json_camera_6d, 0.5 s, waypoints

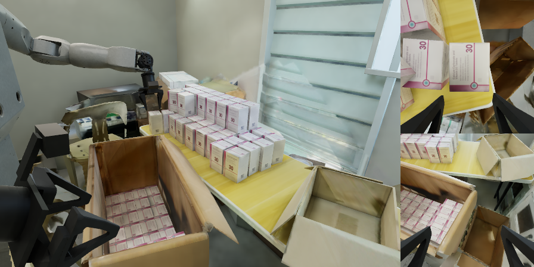R -145 110 336, 61 25 75, 69 30 -66, 89. L -220 -122 1138, 14 99 6, -93 16 -34, 60. Camera 457, 0 -91 -40
{"right": {"position": [-0.145, 0.110, 0.336], "rotation": [0.391, -0.920, -0.011, 0.690, 0.302, -0.658], "gripper": 0.089}, "left": {"position": [-0.220, -0.122, 1.138], "rotation": [0.349, 0.005, -0.937, -0.926, 0.156, -0.344], "gripper": 0.060}}

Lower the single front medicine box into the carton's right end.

{"right": {"position": [-0.146, 0.111, 0.337], "rotation": [0.394, -0.919, -0.008, 0.687, 0.300, -0.662], "gripper": 0.089}, "left": {"position": [-0.216, -0.103, 1.138], "rotation": [0.357, -0.005, -0.934, -0.923, 0.149, -0.354], "gripper": 0.060}}
